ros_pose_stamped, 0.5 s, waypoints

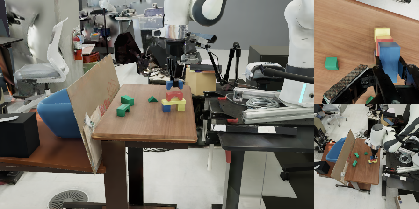R 493 96 112, 0 0 -100, -32 95 0, 29. Camera 463 1219 428, 8 -94 -34, -100 -9 0
pose: {position: {x: 0.4934, y: 0.0959, z: 0.1125}, orientation: {x: 0.165, y: -0.986, z: 0.000, w: 0.001}}
gripper: {position: 0.0292}

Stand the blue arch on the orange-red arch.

pose: {position: {x: 0.4937, y: 0.0964, z: 0.1049}, orientation: {x: 0.163, y: -0.987, z: 0.000, w: 0.000}}
gripper: {position: 0.0000}
